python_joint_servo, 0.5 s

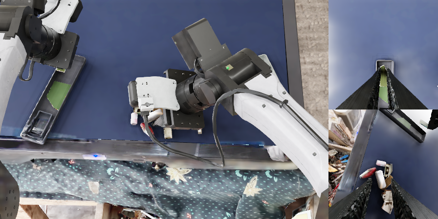R joints 34 138 129 -51 -25 -61, 443 75 133, 15 60 -78, 96 11 26, 42. L joints -4 136 136 -62 7 13, 564 253 156, 44 -15 -89, -33 -94 -1, 15. Camera -15 21 940, 50 5 -87, 1 -100 -5
right.servo_j([0.592, 2.410, 2.259, -0.889, -0.429, -1.062])
right.gripper.move(0.042)
left.servo_j([-0.073, 2.375, 2.365, -1.084, 0.116, 0.232])
left.gripper.move(0.015)

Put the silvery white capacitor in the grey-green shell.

right.servo_j([0.594, 2.388, 2.249, -0.874, -0.426, -1.062])
right.gripper.move(0.032)
left.servo_j([-0.082, 2.402, 2.311, -1.047, 0.115, 0.222])
left.gripper.move(0.011)
